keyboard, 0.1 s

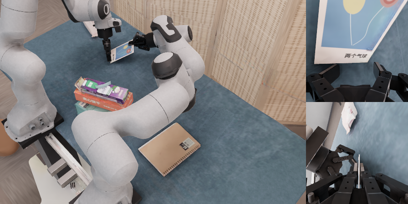R -101 1058 1229, -84 45 30, 50 86 8, 3. L -223 1114 1192, 9 91 -41, 19 -42 -89, 62. Camera 1131, 0 78 63, 100 -1 0

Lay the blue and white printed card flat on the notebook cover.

R> x2 L> x1
